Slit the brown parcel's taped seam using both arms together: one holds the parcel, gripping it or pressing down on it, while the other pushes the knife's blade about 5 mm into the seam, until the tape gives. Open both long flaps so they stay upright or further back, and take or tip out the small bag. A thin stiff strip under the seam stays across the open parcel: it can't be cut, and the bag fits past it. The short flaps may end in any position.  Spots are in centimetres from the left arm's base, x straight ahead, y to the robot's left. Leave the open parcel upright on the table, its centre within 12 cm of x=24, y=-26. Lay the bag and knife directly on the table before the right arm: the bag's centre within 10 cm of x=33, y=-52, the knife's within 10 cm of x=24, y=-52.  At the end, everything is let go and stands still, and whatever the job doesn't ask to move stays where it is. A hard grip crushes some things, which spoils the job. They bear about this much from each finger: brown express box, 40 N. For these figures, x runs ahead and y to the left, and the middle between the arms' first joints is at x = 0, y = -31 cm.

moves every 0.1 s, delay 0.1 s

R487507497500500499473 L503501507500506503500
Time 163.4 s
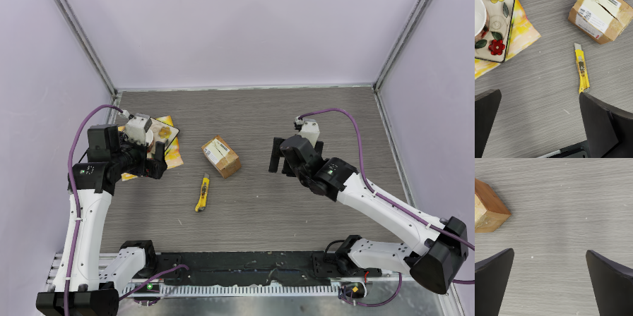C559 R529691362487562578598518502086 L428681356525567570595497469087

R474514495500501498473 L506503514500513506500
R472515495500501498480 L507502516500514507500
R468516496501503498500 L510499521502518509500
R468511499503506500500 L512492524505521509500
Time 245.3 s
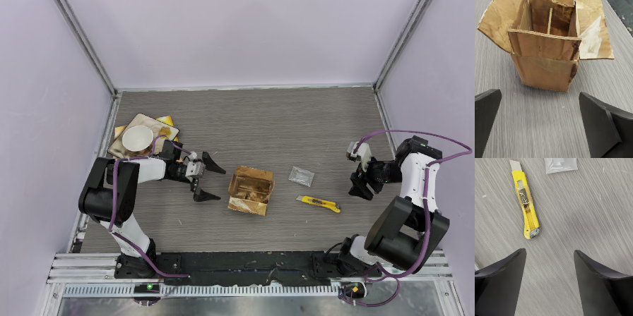C559 R580709350443577528548503588058 L478721356598517486484512402086

done
